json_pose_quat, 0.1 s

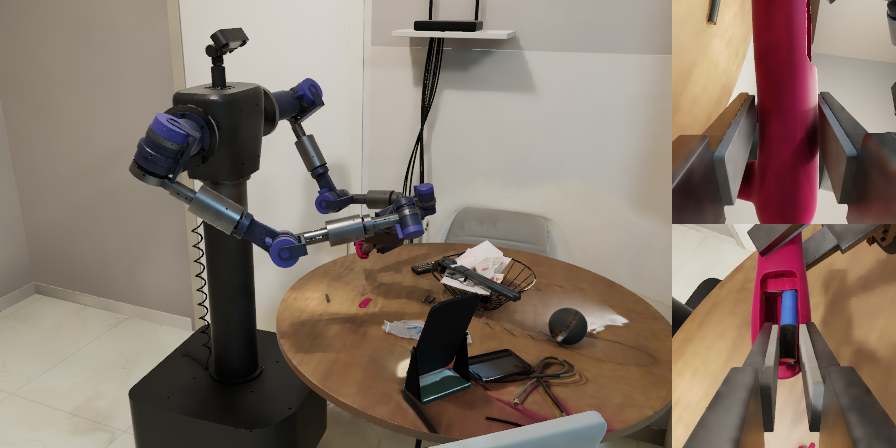R 410 58 143, -50 52 -69, 83 51 -22, 11. L 366 119 131, -55 -82 -17, 0 -20 98, 29. Camera 937 -1678 887, -32 88 -34, 94 34 0
{"right": {"position": [0.410, 0.058, 0.143], "rotation": [0.380, -0.487, -0.780, -0.096], "gripper": 0.011}, "left": {"position": [0.366, 0.119, 0.131], "rotation": [0.604, 0.744, -0.183, -0.222], "gripper": 0.029}}

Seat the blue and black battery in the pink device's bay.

{"right": {"position": [0.409, 0.058, 0.140], "rotation": [0.381, -0.486, -0.781, -0.096], "gripper": 0.000}, "left": {"position": [0.368, 0.118, 0.133], "rotation": [0.605, 0.743, -0.185, -0.218], "gripper": 0.000}}
